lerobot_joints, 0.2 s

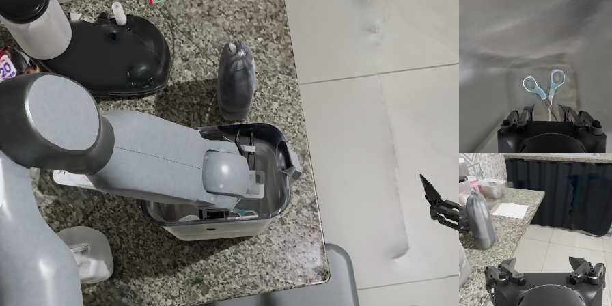R joints 44 -61 -106 139 42 -19 -16, 310 -328 243, 81 22 -54, 27 -96 2, 89. L joints 144 88 -62 -99 -81 32 1, 334 15 24, 3 -7 -100, -99 16 -4, 41. Camera 115 33 1337, 23 -3 -97, -14 -99 0
{"right_j1.pos": 44.0, "right_j2.pos": -60.7, "right_j3.pos": -105.6, "right_j4.pos": 139.1, "right_j5.pos": 41.7, "right_j6.pos": -18.8, "right_j7.pos": -16.3, "right_grip.pos": 100, "left_j1.pos": 144.3, "left_j2.pos": 87.9, "left_j3.pos": -62.2, "left_j4.pos": -98.7, "left_j5.pos": -80.6, "left_j6.pos": 31.6, "left_j7.pos": 0.7, "left_grip.pos": 46}

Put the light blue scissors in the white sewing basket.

{"right_j1.pos": 44.0, "right_j2.pos": -60.7, "right_j3.pos": -105.6, "right_j4.pos": 139.1, "right_j5.pos": 41.7, "right_j6.pos": -18.8, "right_j7.pos": -16.3, "right_grip.pos": 100, "left_j1.pos": 146.1, "left_j2.pos": 87.1, "left_j3.pos": -63.1, "left_j4.pos": -97.7, "left_j5.pos": -79.0, "left_j6.pos": 32.8, "left_j7.pos": 0.4, "left_grip.pos": 12}
